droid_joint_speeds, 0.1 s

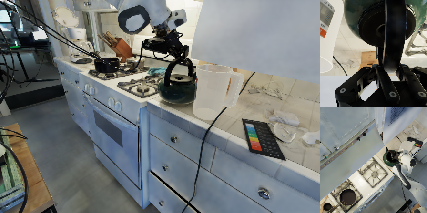R joints -23 26 -2 -93 28 154 -38, 751 -324 203, 63 -8 -78, 12 99 0, 27. Camera 143 -756 354, 65 60 -47, 69 -73 2

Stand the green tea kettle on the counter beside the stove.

[0.00, 0.02, 0.00, -0.01, 0.00, 0.02, -0.01, 1.00]
